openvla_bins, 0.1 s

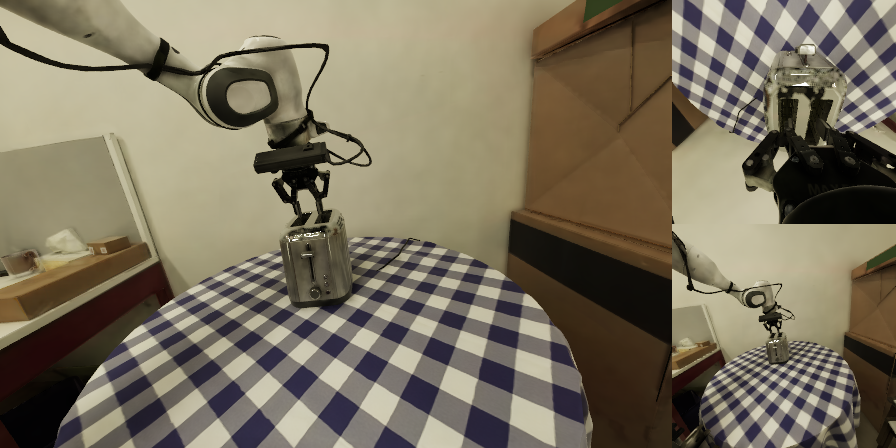R -66 -31 596, 16 84 52, -99 13 9, 46. Camera 336, -14 -95 -27

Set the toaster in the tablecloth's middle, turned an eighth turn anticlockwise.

129 131 130 127 127 128 133
